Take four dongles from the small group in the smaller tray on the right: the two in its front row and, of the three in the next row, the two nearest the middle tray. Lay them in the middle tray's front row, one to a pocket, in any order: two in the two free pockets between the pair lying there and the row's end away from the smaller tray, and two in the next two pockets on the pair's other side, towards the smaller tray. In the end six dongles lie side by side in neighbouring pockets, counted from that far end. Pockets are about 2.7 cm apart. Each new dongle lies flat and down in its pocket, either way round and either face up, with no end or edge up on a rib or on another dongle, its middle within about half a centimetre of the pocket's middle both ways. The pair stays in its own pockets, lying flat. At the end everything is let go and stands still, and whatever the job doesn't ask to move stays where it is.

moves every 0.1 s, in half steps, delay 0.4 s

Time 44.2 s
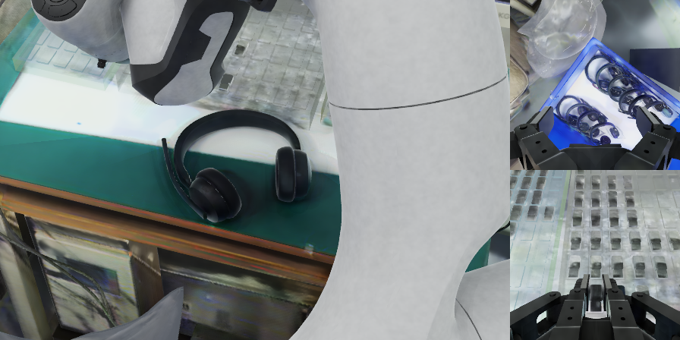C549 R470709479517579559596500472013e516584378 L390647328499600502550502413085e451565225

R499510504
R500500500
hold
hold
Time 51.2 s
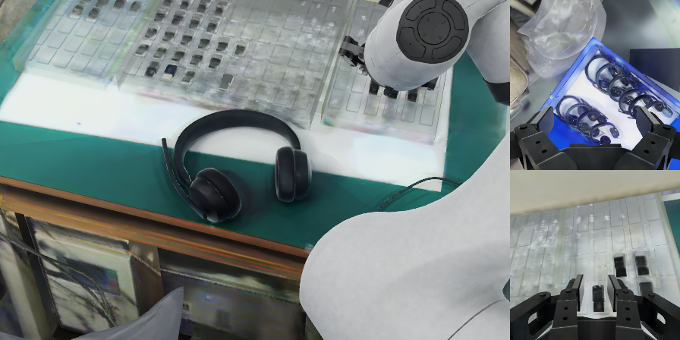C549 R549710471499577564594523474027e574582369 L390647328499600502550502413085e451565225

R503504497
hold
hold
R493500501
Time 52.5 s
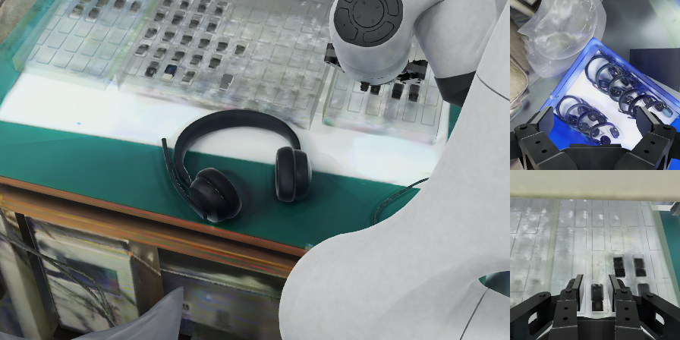C549 R548711471517579559596500473027e560577372 L390647328499600502550502413085e451565225

R498502499500500500487
R498502499500500500487
R498502499500500500487
hold
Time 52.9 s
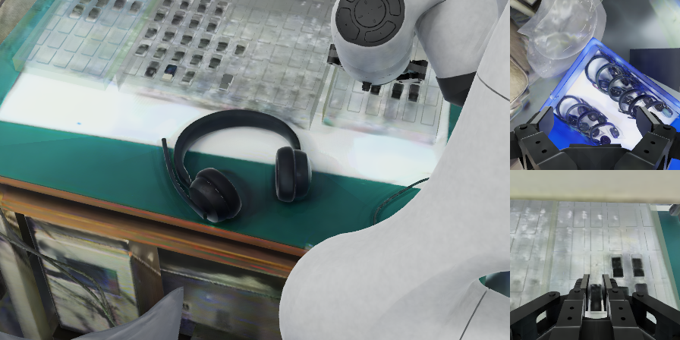C549 R548711471517579559596500473013e560577371 L390647328499600502550502413085e451565225

R500484500
R500468500
R489458500
R478462500
R454476503
R439480508
R437482507
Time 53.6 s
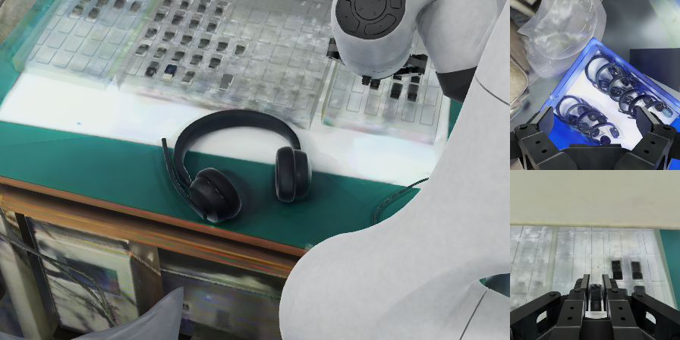C549 R548707472516579559596500473013e559576370 L390647328499600502550502413085e451565225

R437488507
R439494508
R441498509
R438500510
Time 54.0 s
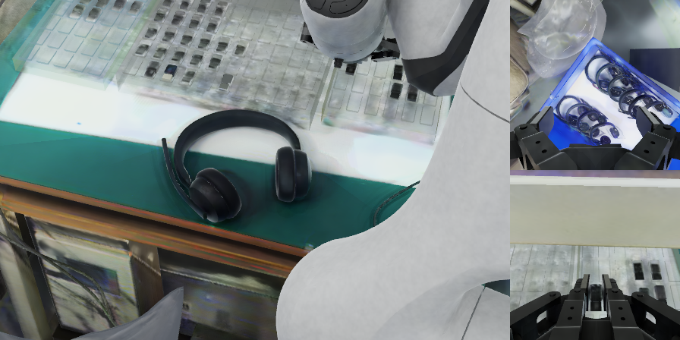C549 R535702473516579559596500473013e553573368 L390647328499600502550502413085e451565225

R438500510
R440498511
R436498509
R435498511
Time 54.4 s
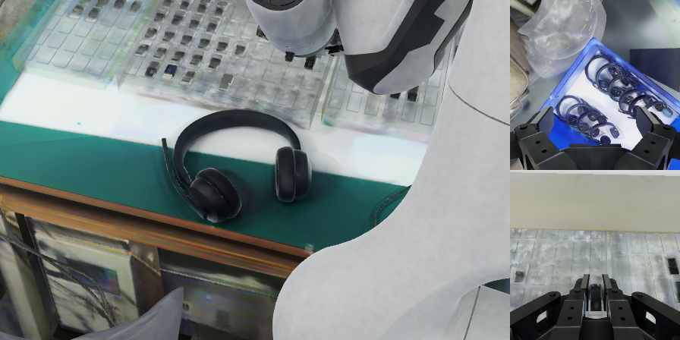C549 R522701474516579559596500473013e549573370 L390647328499600502550502413085e451565225

R438500510
R437500512
R437500512
R439498512500502500490e469510513
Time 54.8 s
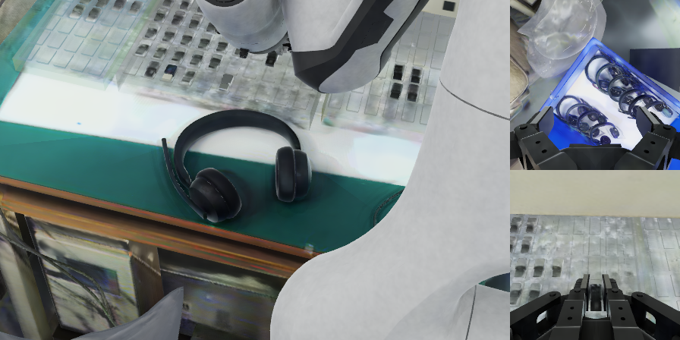C549 R510701475516579559596500473013e545574372 L390647328499600502550502413085e451565225

R438498510e464512514
R435498511
R438500510
R437508512
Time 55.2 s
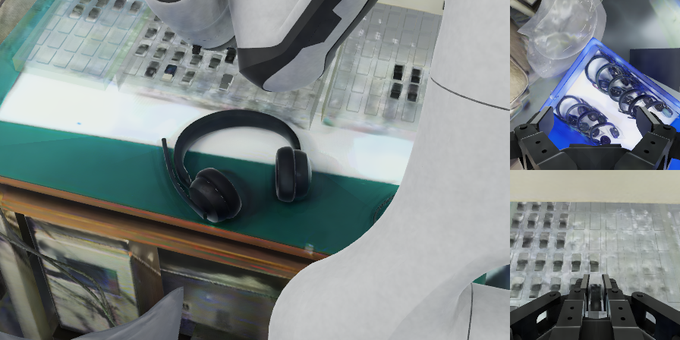C549 R495701477516579559596500473013e540577376 L390647328499600502550502413085e451565225

R440510511
R440512511
R465506507
R476506507
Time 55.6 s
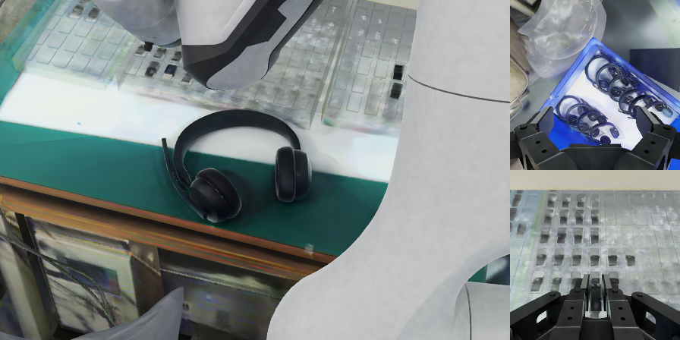C549 R482702478517579559596500473013e535580379 L390647328499600502550502413085e451565225

R477506508
R469510507
R473508504
R481504503
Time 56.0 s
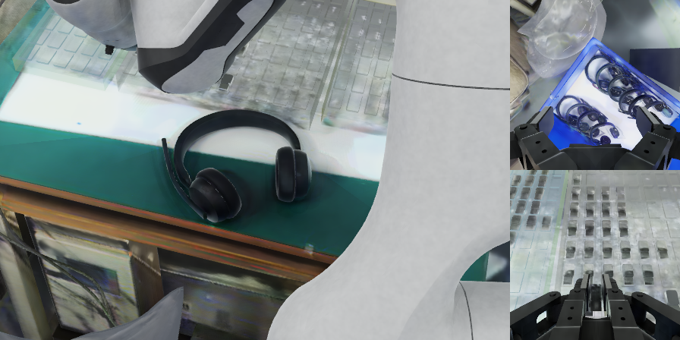C549 R473704480517579559596500473013e531585383 L390647328499600502550502413085e451565225

R488504504
R488504504
R488502504
R485502505
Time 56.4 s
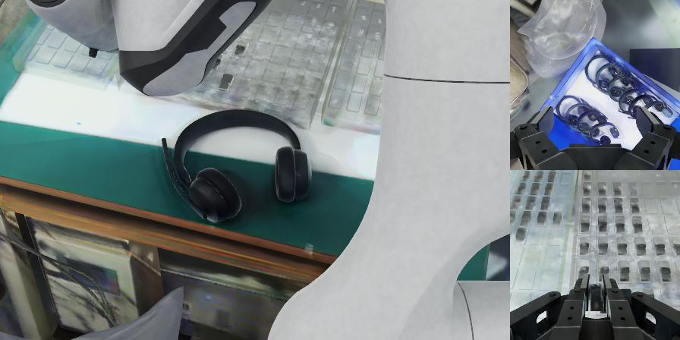C549 R467706480517579559596500473013e529587384 L390647328499600502550502413085e451565225

R488502504
R492502503
hold
R503498503
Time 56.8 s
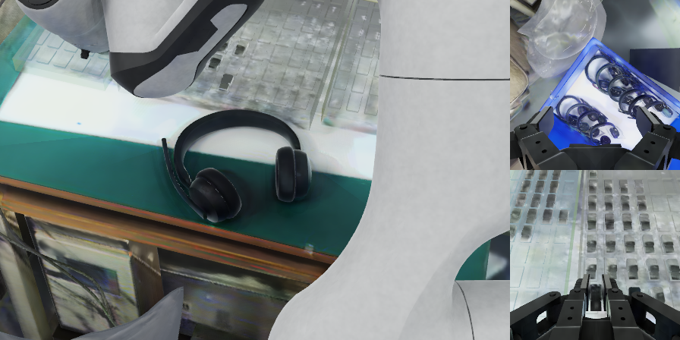C549 R464706481517579559596500473013e527589385 L390647328499600502550502413085e451565225

hold
hold
hold
hold
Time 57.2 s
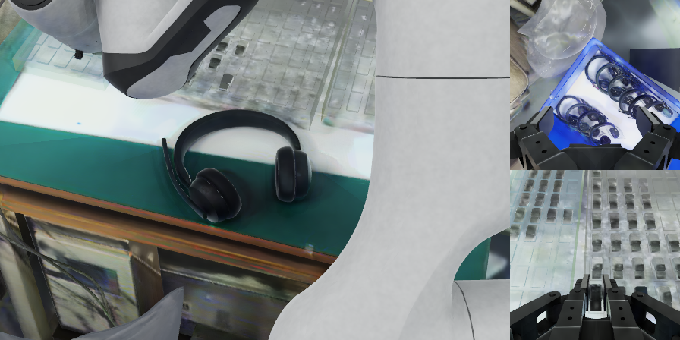C549 R463707481517579559596500472013e527589386 L390647328499600502550502413085e451565225

hold
R501502498
R501506498503500499490
R501508498
R500510500
R500508500
R499508502
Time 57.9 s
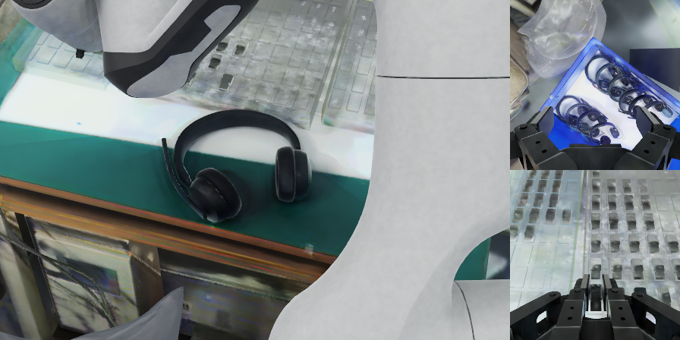C549 R464707481517579559596500472013e527589386 L390647328499600502550502413085e451565225

R499508502
R499508502
R499508502
R499508502
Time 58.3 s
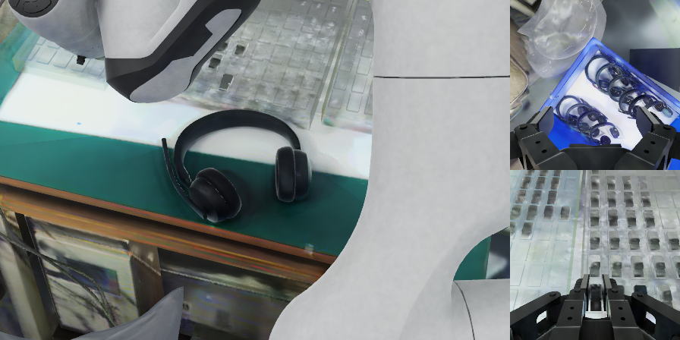C549 R464709481517579559596499472013e526590386 L390647328499600502550502413085e451565225

R499508502
R500500500
hold
hold
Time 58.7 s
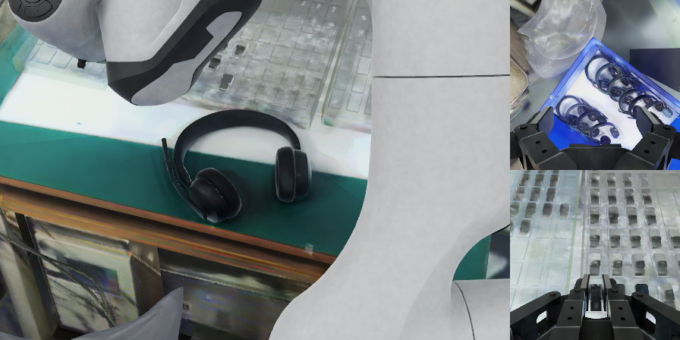C549 R464710481518579559596499472013e526591387 L390647328499600502550502413085e451565225

hold
R500496500500500500514
R500492500500500500507
R512472498500500500507
R524456494
R551462490499500502507
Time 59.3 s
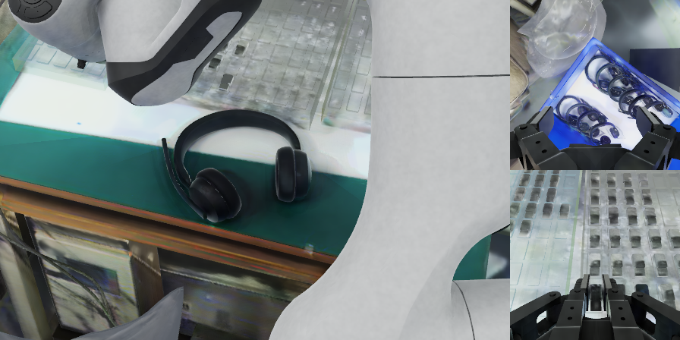C549 R464710481518578559596499472013e526590386 L390647328499600502550502413085e451565225

R567480488500500504507
R575496485500500506505
R542494491
R540494492501498503500
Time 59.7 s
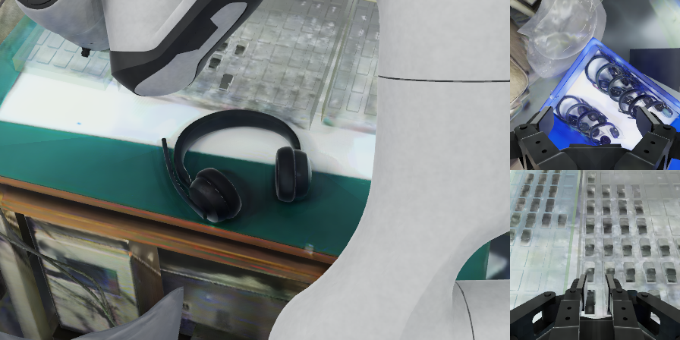C549 R468703481518578560596500472022e529586383 L390647328499600502550502413085e451565225

R549500491503498503500
R576502487501500507500
R580500489501500507500
R568496491502500505500
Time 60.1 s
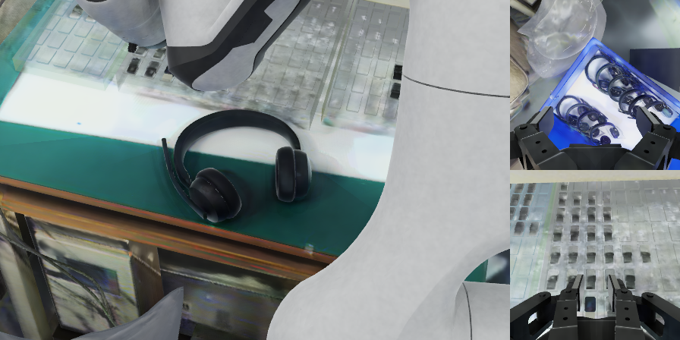C549 R479702479515579560596503472027e535581379 L390647328499600502550502413085e451565225

R565498487502500505500
R570498487502498505500
R574498488502498505500e517486483
R569500489501500507500e515488484
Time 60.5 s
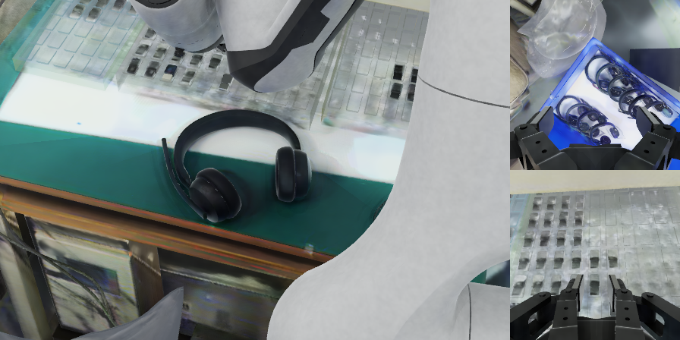C549 R495702477512579561596507472027e540577376 L390647328499600502550502413085e451565225

R566500490501500507500
R566498490502498505500
R571500489502498505500
R569498489502500505500
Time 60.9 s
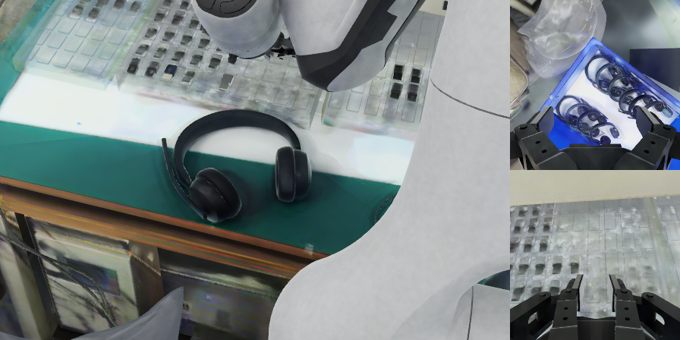C549 R510702474508579561595511472027e545575372 L390647328499600502550502413085e451565225

R568498491502500505500
R566498490502500505500
R568502491501498507500
R568508491501498507500
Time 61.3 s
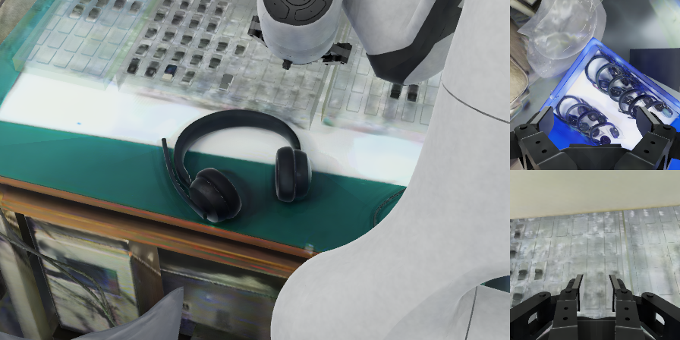C549 R523702473506578562595515473027e549573370 L390647328499600502550502413085e451565225

R563512493502498505500
R538508498
R524506499503500503500
R522506500
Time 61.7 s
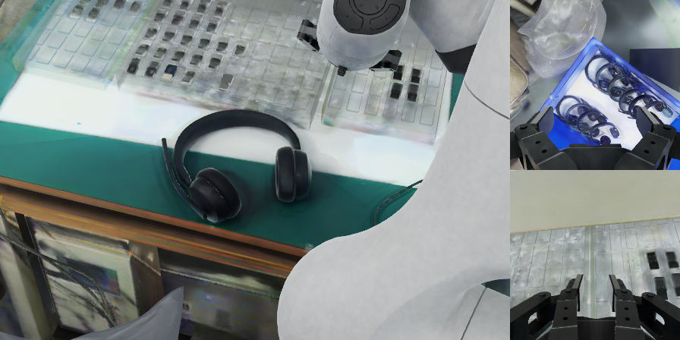C549 R537702470503578563594519473027e556574368 L390647328499600502550502413085e451565225

R534512496503500503500e555518492
R531512497e558520491
R520508499501498503500
R511504500
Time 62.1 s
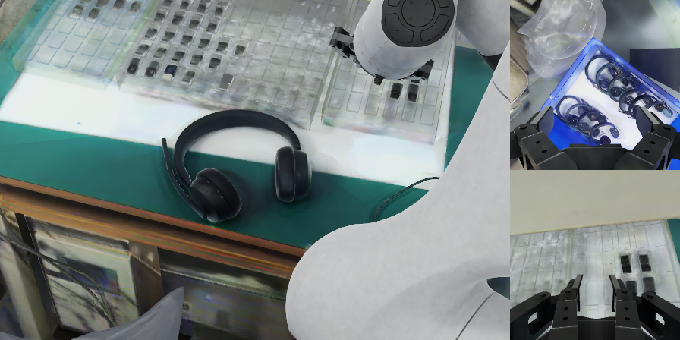C549 R546704469501577564594521473027e564575367 L390647328499600502550502413085e451565225

R506500502
R510502502e532512491
R516506498501500503500e541516488
R518506498
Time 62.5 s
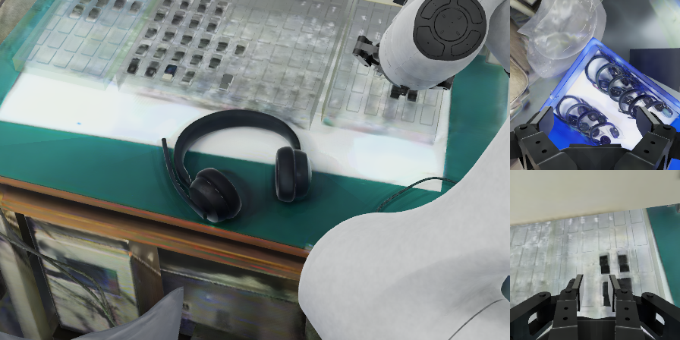C549 R552707468500577564594523473027e573578366 L390647328499600502550502413085e451565225

R509502499
R493494506
R494496504e508504497
Re510504496
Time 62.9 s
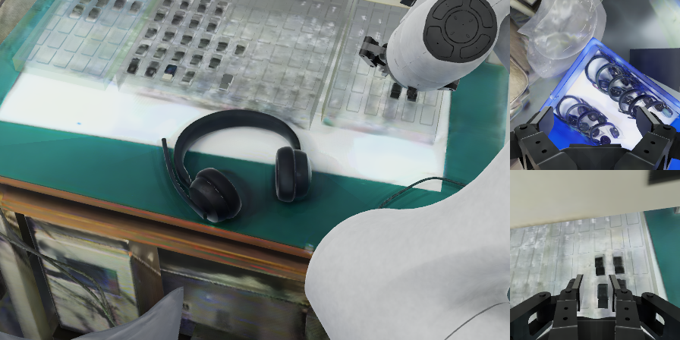C549 R556708467499577564593524473027e577580365 L390647328499600502550502413085e451565225

hold
hold
hold
hold
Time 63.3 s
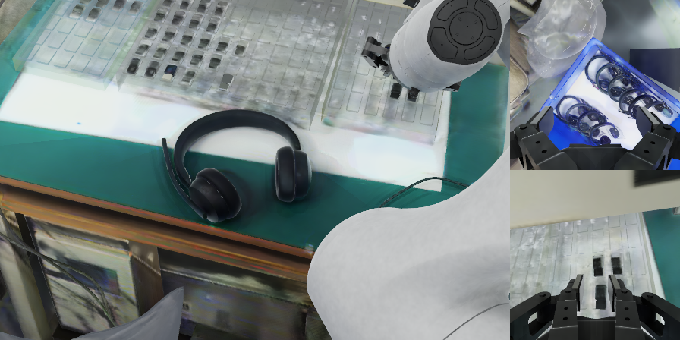C549 R555707468498577564593524474027e579581364 L390647328499600502550502413085e451565225

hold
hold
hold
hold
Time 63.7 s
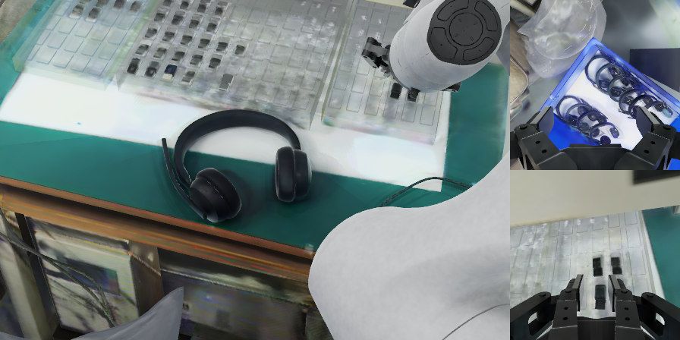C549 R555707468498577564594524474027e579581364 L390647328499600502550502413085e451565225

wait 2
R502504501499502502485
R503508503499504502485
R503510503500504500488
R501510503
R497508501e518512498
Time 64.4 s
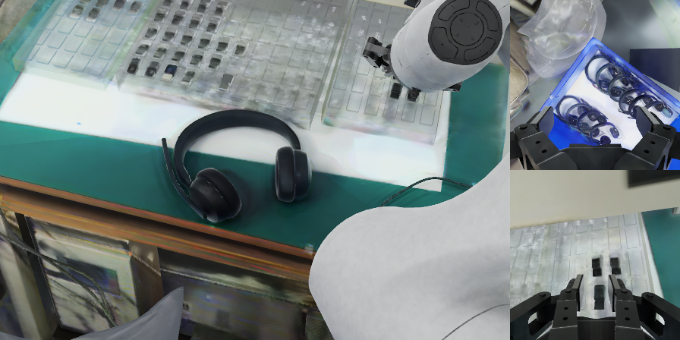C549 R555707468498577564593524473024e580581364 L390647328499600502550502413085e451565225

R500508500e523514496
R503510499
R503510499
R497506503
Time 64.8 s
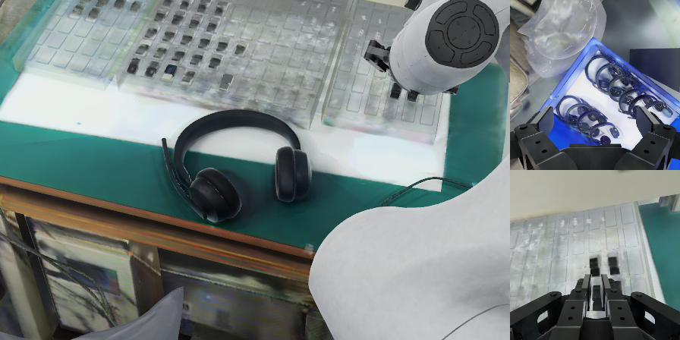C549 R555709468499576564593524472012e581582364 L390647328499600502550502413085e451565225

R497508503
R499510502
R500500500
hold
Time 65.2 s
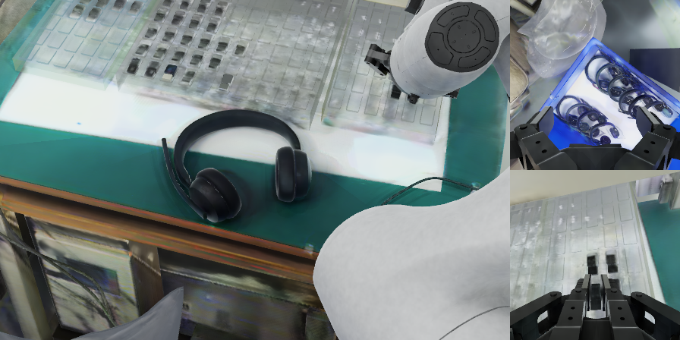C549 R556710468500577564593524472012e584584363 L390647328499600502550502413085e451565225

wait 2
R500500500500500500511
R500500500500500500511
R500502500497500486509
R498504499491500473500
R496506500488502465500
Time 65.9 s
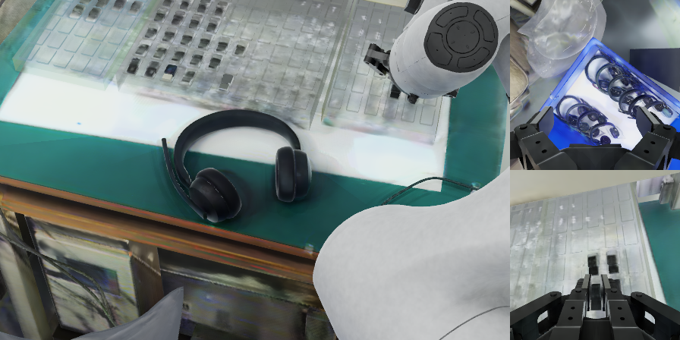C549 R556710468500577564593524472015e582583364 L390647328499600502550502413085e451565225

R493506501489502468500
R502508501495502481500
R505504498496502494500
R505502498
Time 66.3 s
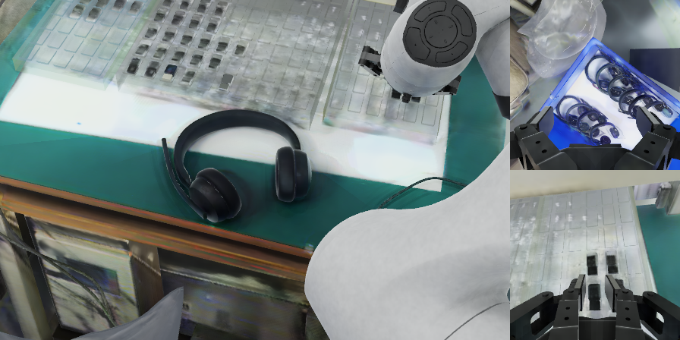C549 R555710468509578562595512472023e577581366 L390647328499600502550502413085e451565225

R503502497e510502497
hold
hold
hold
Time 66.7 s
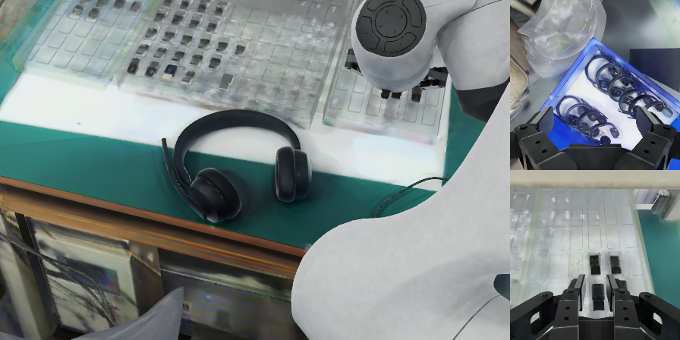C549 R555711469518579559596500471023e568578368 L390647328499600502550502413085e451565225

hold
hold
R500500500500500500492
R500500500500500500492
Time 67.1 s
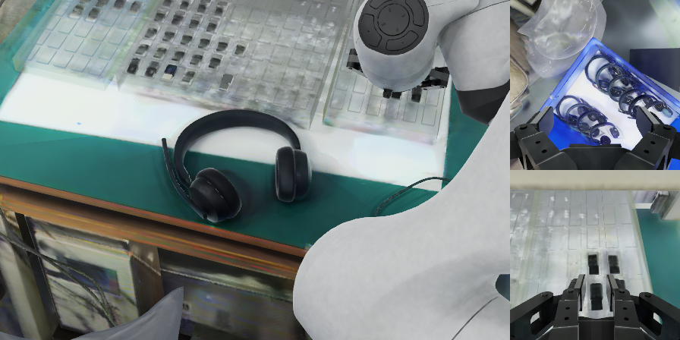C549 R555711468518579559596500471023e569578368 L390647328499600502550502413085e451565225

R503500499500500500479
R500502500500500500485
R500502500500500500487
R500502500500500500487
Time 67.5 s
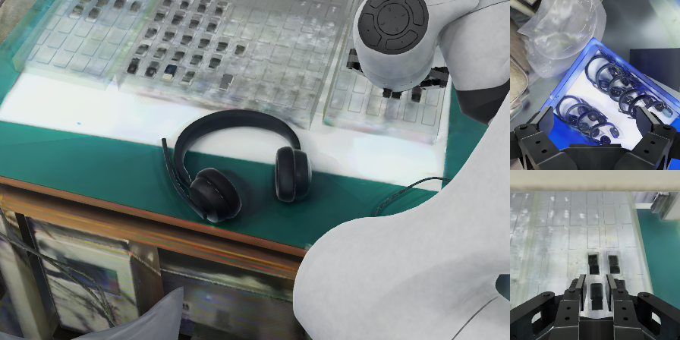C549 R555711468518579559596500471015e569578368 L390647328499600502550502413085e451565225

R500502500500500500487
hold
R500484500
R500466500
R489456500
R475456503
R449472503
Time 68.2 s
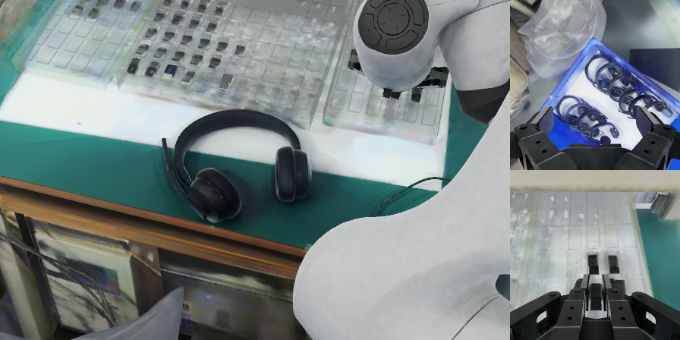C549 R555711468518579559596500471013e569577367 L390647328499600502550502413085e451565225

R435476506
R432476508
R433484506
R432492508
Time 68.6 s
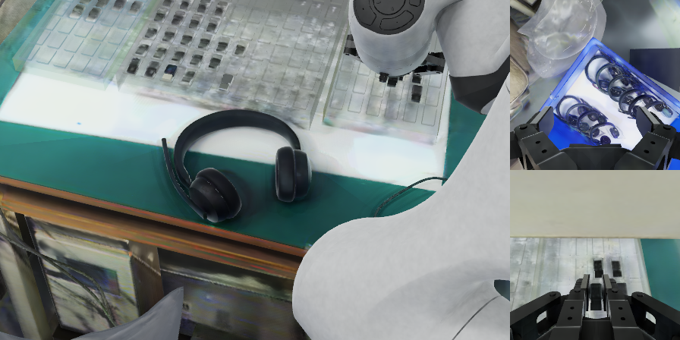C549 R550704469518579558596500471013e564574365 L390647328499600502550502413085e451565225

R433496506502498501490
R432496508
R434494510
R434496510
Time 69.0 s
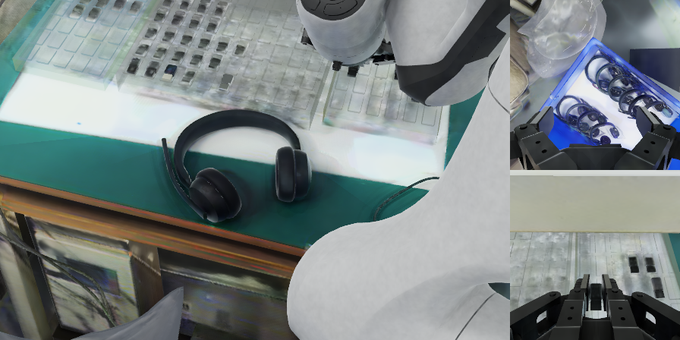C549 R538701469518579558596500471013e559572365 L390647328499600502550502413085e451565225

R429496511
R432496509
R435494511e471504514
R434500510e469508518
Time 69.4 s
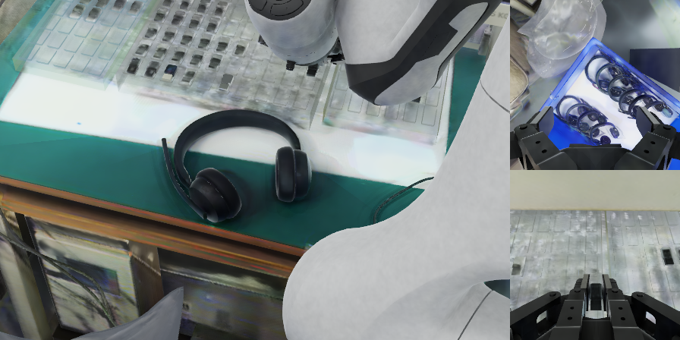C549 R522701470517579559596500472013e555573368 L390647328499600502550502413085e451565225

R432504509
R436508509
R462504509
R470500510502498501490
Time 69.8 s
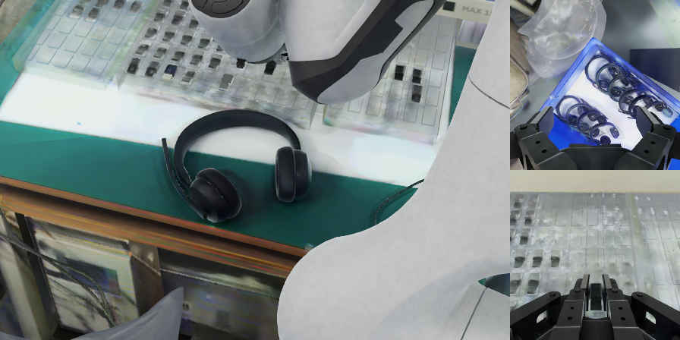C549 R510702471517579559596500472013e551575371 L390647328499600502550502413085e451565225

R471502508
R463506507
R469504507
R478500506
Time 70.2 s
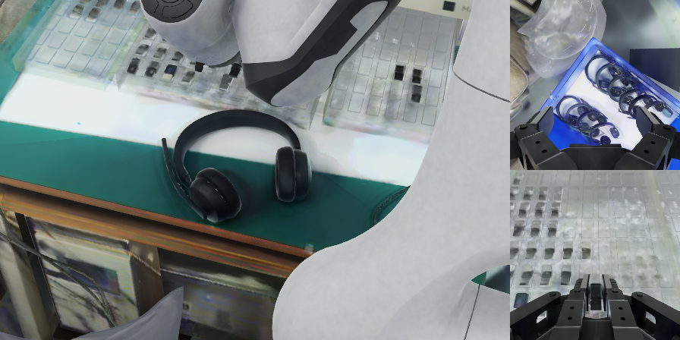C549 R500704472517579559596500472013e547578376 L390647328499600502550502413085e451565225

R483498506
R483498506
R481498505
R483498506
